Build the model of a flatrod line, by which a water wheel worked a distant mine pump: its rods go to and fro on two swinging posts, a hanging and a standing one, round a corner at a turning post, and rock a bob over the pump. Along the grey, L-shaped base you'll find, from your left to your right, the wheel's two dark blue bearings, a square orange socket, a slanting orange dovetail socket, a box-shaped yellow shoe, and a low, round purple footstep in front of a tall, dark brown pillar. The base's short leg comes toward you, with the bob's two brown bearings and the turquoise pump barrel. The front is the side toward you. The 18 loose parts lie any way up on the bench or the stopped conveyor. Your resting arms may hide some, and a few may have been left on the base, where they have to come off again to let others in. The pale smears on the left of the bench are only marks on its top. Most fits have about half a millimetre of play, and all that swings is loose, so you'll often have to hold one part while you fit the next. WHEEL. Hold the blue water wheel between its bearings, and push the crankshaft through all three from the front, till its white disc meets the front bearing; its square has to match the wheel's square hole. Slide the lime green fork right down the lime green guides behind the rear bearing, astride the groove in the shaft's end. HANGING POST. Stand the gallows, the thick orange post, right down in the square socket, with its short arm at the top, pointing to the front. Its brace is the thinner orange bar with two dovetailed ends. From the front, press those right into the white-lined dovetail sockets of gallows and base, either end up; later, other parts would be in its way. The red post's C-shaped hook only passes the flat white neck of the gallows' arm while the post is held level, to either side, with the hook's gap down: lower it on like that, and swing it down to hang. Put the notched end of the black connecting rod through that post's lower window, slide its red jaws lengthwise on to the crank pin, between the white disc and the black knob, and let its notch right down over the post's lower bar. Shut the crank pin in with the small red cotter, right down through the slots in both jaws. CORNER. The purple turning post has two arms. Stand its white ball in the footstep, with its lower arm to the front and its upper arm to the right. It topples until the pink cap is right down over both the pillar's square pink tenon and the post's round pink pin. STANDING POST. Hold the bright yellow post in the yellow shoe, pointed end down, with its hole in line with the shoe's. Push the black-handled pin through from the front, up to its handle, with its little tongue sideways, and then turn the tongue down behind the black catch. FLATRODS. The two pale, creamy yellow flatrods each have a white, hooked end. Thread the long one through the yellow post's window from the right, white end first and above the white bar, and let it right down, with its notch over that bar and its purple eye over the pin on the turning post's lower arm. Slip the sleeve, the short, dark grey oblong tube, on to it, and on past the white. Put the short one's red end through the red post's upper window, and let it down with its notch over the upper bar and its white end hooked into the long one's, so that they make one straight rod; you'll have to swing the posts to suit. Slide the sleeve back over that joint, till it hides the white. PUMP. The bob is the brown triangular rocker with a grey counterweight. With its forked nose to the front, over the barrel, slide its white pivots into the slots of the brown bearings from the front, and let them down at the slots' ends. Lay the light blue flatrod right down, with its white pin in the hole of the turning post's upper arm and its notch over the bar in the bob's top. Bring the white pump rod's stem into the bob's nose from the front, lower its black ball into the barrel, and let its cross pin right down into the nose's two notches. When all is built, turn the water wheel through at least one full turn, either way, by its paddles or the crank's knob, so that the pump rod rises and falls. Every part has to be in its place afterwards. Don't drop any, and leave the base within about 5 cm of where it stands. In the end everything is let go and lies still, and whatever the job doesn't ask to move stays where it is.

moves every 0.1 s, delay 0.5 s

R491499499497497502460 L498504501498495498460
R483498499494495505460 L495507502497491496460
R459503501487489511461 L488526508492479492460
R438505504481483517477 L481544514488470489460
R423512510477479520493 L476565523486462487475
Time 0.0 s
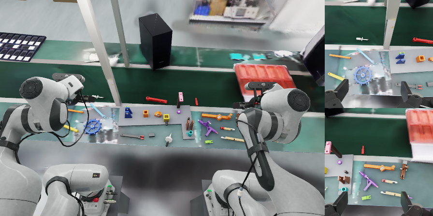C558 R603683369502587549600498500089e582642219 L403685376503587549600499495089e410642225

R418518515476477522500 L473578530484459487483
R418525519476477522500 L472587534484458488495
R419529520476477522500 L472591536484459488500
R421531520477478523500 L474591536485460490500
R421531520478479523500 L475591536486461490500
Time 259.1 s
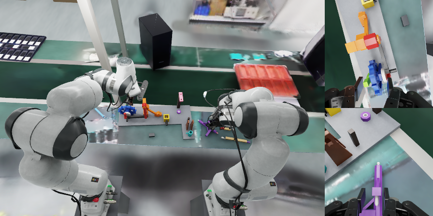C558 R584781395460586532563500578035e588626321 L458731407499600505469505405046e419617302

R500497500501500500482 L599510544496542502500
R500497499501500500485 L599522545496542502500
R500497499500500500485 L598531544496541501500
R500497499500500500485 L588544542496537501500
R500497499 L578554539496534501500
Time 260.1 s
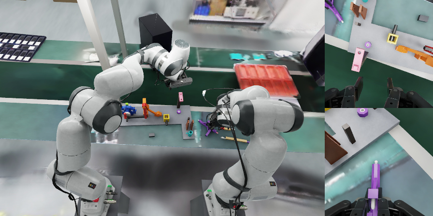C558 R585785396462587532563498578015e588628324 L522721426498600507403500476046e441637334

R499497499 L504505504497503499500
R499497499 L504507503497503499500
R499497499 L504510502497503499500
R499497498 L504511503498503499500
R499498498 L504509503
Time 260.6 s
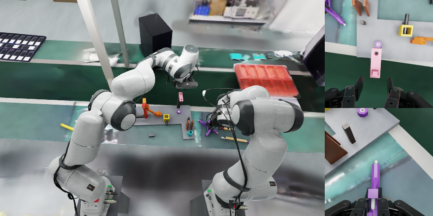C558 R585785396462587532563498578015e588628324 L534733433498600507400499492046e450652343

R499499497 L502505502
R499499497 L501501502
R499500497 L499498501
R499500498 L499496500
L498497499
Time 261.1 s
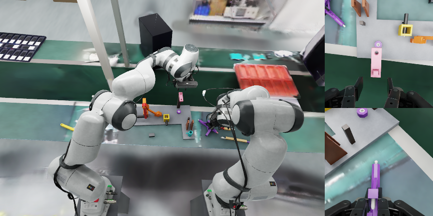C558 R585784396462587533563498578015e588628324 L534734433499600505400499495046e451654344

L498499498
L498499498
L498500498
L498500498
L498500498
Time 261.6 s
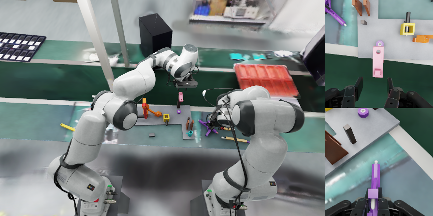C558 R585784396462587533563498578015e588628324 L535735434500600505400500495046e451656345

L498500498
R500490500 L498508498500500499489
R500480500 L497516499500500497489
R498455495499496500490 L498528501500500497489
R495434489498492500490 L498536501500500497500
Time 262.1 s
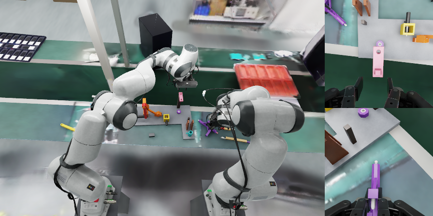C558 R585784395462587532563498578015e588627323 L535734434500600505400500495046e451656345

R492415483497488499490 L500534501
R488403477496485499490 L503530502
R484400471495482498490 L504520503
R483401468493479497490 L505512504
R483405468491475494490 L504506505
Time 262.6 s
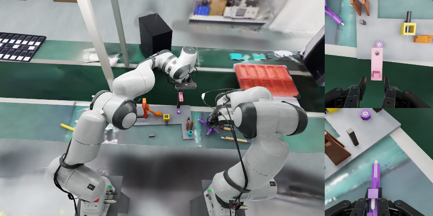C558 R585779395462588529560500580015e588625317 L534740434500600504400501496035e450656346

R485409470489472491490 L504503506502499498500
R483417477488469486490 L504503506
R480422482487466483490 L503504505
R476436488488464479490 L501504503
R473446492489464477490 L501503502
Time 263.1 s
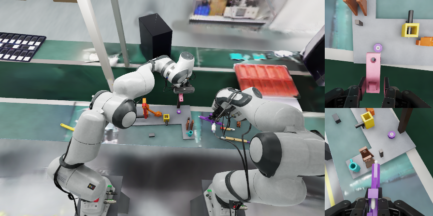C558 R579745387462592510539506592015e589615286 L534747433501600503400501496035e450657347

R471460496493464475490 L500502501500499500465
R470469499495464474490 L501500500500499500465
R469481502499464473490 L501499500500499500466
R469489504501464473490 L500499500500499500476
R468499507505464475490 L500499500500499500476
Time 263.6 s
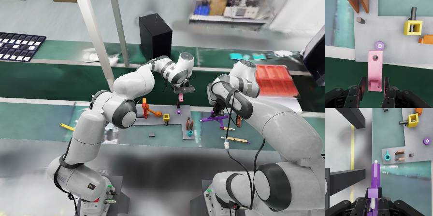C558 R572714374486598484500516599015e586615268 L534748434503600505400503496035e450657347

R468506509508464476490 L500499500500500500476
R468517512512463479490
R469526514515462482490
R471536515518461485490
R473541515520461488490
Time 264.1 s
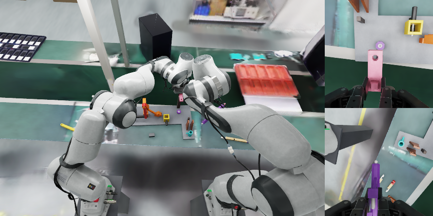C558 R563704370533594490463523590015e583616267 L535749435503600505400503496024e450657347

R475549519521460492490
R475556521520459495490
R476566527518460499490
R478575531516461501490
R478582539512464503490e477493593
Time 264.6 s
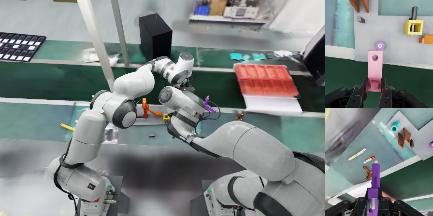C558 R552710376555578531431520570015e581617264 L535749435503600505400503495024e450657347

R472593546509465506490e488497635
R467601551505466508490e499505662
R464609555503468509490e508518678
R467602554501473509490e511525668
R469593549499479510490e513532652
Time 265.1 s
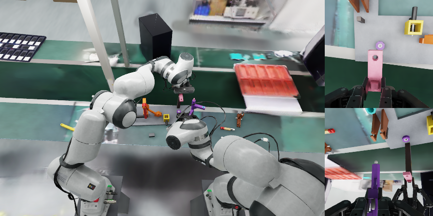C558 R545728385534556576407510534015e578617263 L535749435503600505400503495024e450657347

R474574538496487509490e514531618
R481552526495496507490
R488528517496500503490
R490509512
R495501510
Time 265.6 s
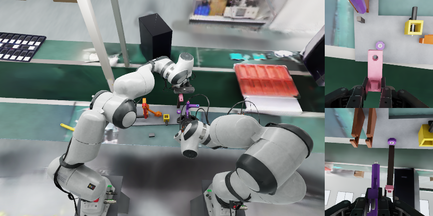C558 R542747395505546589400507502015e575617289 L535749435503600505400503495024e450657347

R497500508
R497501506
R498503504
R499505502
R500506500
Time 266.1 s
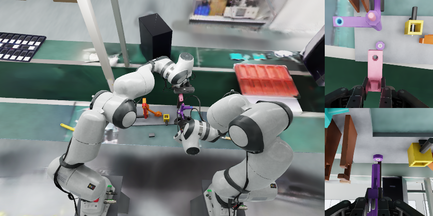C558 R537763401495549587400500494015e578623314 L535749435503600505400503495024e450657347

R500506500
R501505500
R501504500
R502502500
R502501500
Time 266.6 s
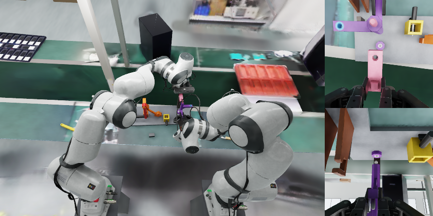C558 R536761403495548587400500494015e578623314 L535749435503600505400503495024e450657347

R503499500
R502499500
hold
hold
hold
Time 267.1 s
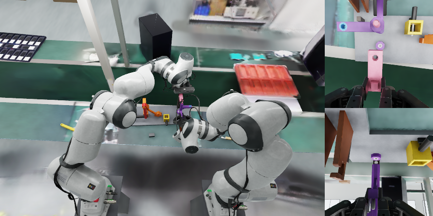C558 R535763403495549587400500494015e578624316 L535749435503600505400503496024e450657347

L500498500498499501490
L500497500496499501490
L501494500496500502490
L501495500495500502490
L501496500496500501490
L502496501496499500490
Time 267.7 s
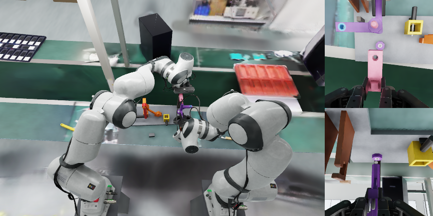C558 R536763403495550587400501494015e578624316 L534748435503600505400503496024e450657347

L503491500497499499490
L503487499
L504484498
L503482497
L503489496
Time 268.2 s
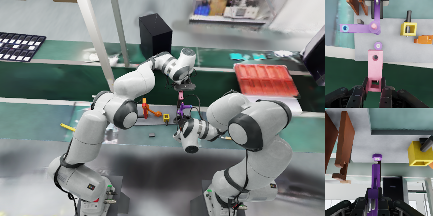C558 R536763403496550587400501495015e578624316 L534742435500600503400500496024e451658347

L502496496
L502503495
L501506495
L501507495
L501507495
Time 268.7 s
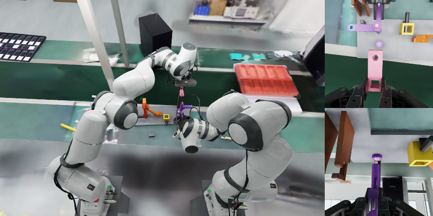C558 R536763403496550587400501494015e578624316 L534735436500600502400501495024e451658346

L501506497
L501506498
L501505499
L501504500
hold
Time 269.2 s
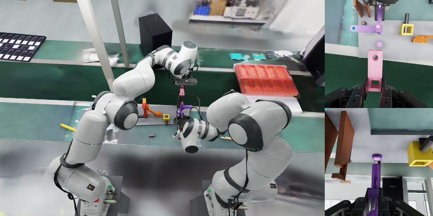C558 R536763403496550587400501494015e578624316 L534733435501600502400501495024e452658346

hold
L501499501
L501498501
L500499502
L500499502
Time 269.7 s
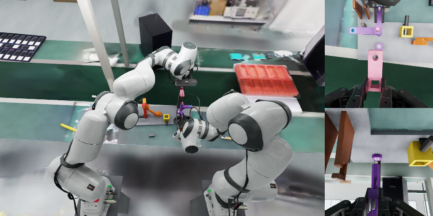C558 R536763403496550587400501494015e578624316 L534734434500600500400500495024e452658346

L500499502
hold
hold
hold
hold
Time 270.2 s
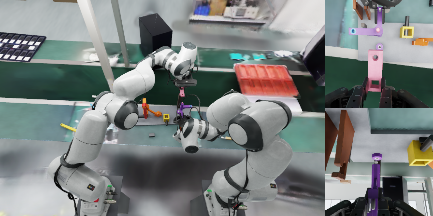C558 R536763403496549587400501494015e578624316 L535735434501600500400501495024e452658346

hold
R500503506
R500505513
R499509524
R499514533500500501490
R499520533
R498526530
R497528523
R497528519
R497524514
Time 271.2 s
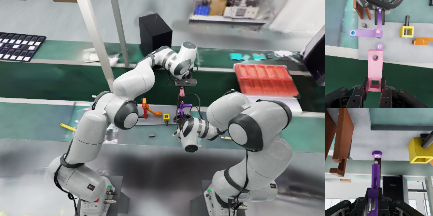C558 R536762406496548587400501495015e578624316 L535734434501600500400501495024e452658346

R497519510
R498516508
R498514507
R499514507
R499514507
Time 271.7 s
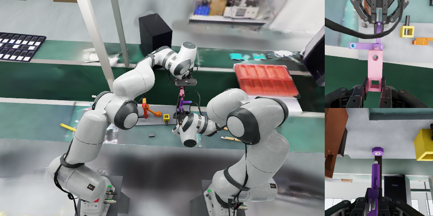C558 R536764413497549587400501496015e580627322 L535734434501600500400501495024e452658346

R500513506
R500512504
R500508503
R500503501
hold
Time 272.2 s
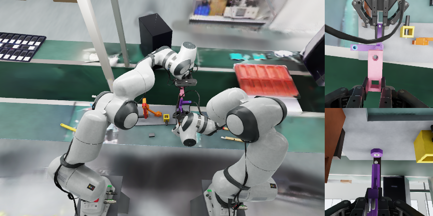C558 R535765414496549587400501496015e580628324 L535734434501600500400501495024e452659347

R500496499
R500495499
R500495499
R500495499
R500495498
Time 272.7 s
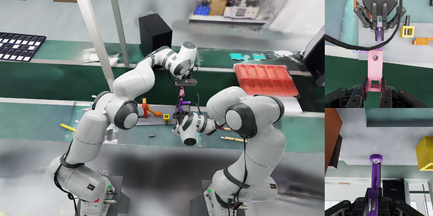C558 R535770416495550586400500494015e581631328 L535734434501600500400501495024e452659347

R500495498
R500495498
R500495498
R500496498
R501497498
R501499497
R502500497
R501501497
R501501498
hold
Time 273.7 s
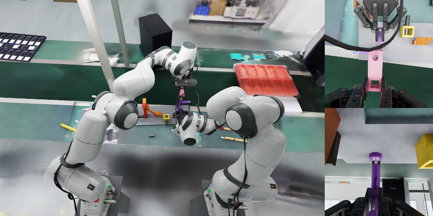C558 R535769416495549587400500494015e581631328 L535734435501600500400501495024e452659347

hold
hold
hold
R500501501
R500502500
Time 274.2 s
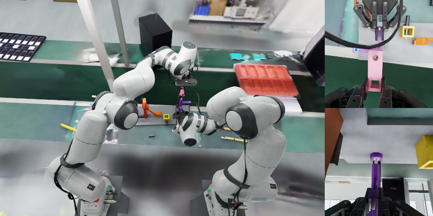C558 R535769415495549587400500494015e581631328 L535734434501600500400501495024e452659346

R500502500
R500503500
R499504500
R499505500
R499508500
R499510500
R499510500
R499510501
R499510501
R499510501
R499510501
R499510502
R498509501
R498508502
R498506502
R498505502
R499504502
R500502501
hold
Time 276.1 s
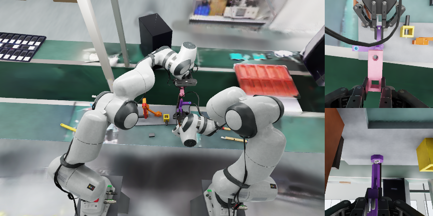C558 R536770415496549587400500495015e581631328 L535734435501600500400501495024e452659346

hold
hold
L500506499
L500512499501500501490
L501519498502500501490
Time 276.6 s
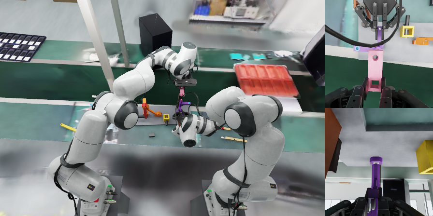C558 R535771415495549587400500495015e581632330 L535734435501600500400501495024e452659347

L501524497503500501490
L500523496
L498518495
L496510495
L496504496
L496501496
L496500497
L496500496
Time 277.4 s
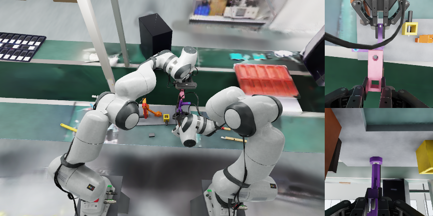C558 R535771415495549587400500495015e581632330 L536741435500600502400500497024e452660347

L496500496
L496500496
L496498496
L495497497
L496497498
L497497499
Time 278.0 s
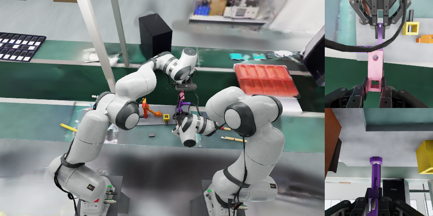C558 R535771415495549587400500495015e581632330 L536743435500600503400500496024e452660347

L498498500
hold
hold
L502501500
L502501500
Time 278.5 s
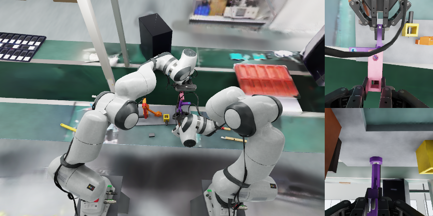C558 R535771415495549587400500495015e581632330 L535743434500600503400500495024e452658346

L502501500
L502501500
L502501500
L502501500
L502501500
L502501501
L502502502
L502502502
L502502502
L502502502
L502502502
L502502502
L502501502
L502500502
L502499502
L502499501
hold
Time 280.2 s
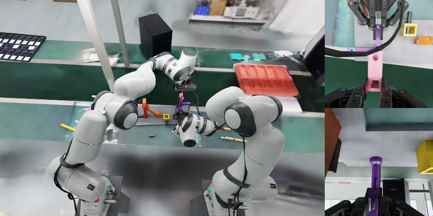C558 R535771415495549587400500495015e581632330 L534743434499600503400500495024e451658346

hold
hold
hold
hold
L498499498
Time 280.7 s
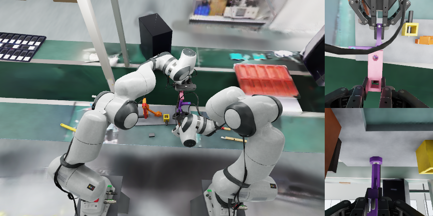C558 R535771415495549587400500495015e581632330 L535743434500600503400500495024e451658346

L498499497
L498499497
L498499497
L497499497
L497499497
L497499497
L497499497
L497499497
L497499497
L497499498
L497498498
L498497499
L498498499
L498499500
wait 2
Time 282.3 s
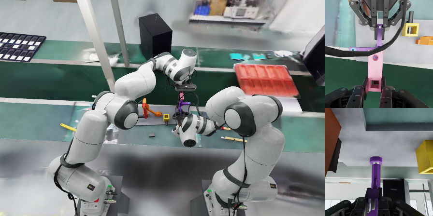C558 R535771415495549587400500495015e581632330 L535743434500600503400500495024e451658346

hold
hold
hold
hold
hold
